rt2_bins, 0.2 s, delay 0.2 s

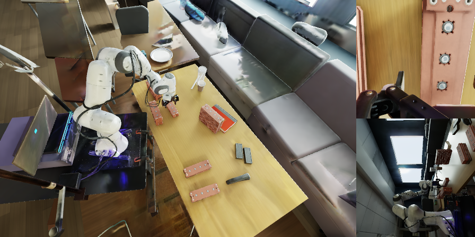R 399 362 56, -2 -2 -100, 94 35 -3, 89. Camera 379 -481 1173, 6 53 -84, 100 -10 1

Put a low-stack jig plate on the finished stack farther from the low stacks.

0 128 128 129 128 128 127 1
